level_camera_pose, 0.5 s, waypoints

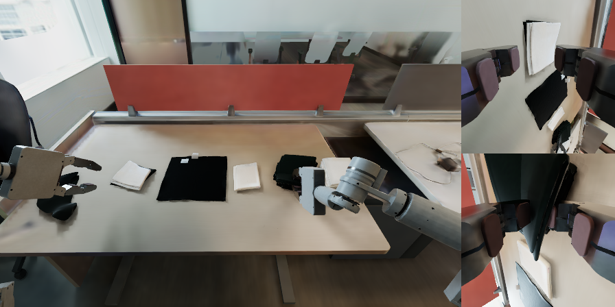R 293 706 711, 2 61 79, -2 79 -61, 21. L -555 617 651, 25 71 66, 24 -71 67, 66. Base. Camera 766, 0 61 79, 100 0 0
R573677428502561579498579439021 L361654413525571566524429567066 B500500500

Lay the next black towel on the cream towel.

R575671428503565576499576435017
